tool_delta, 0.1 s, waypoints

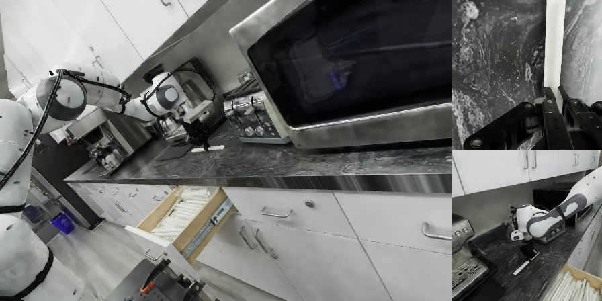R -294 316 1081, -4 100 1, -71 -2 -71, 9. Camera 333, -20 32 93, 85 53 0

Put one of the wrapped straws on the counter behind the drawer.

R502494500502504498510
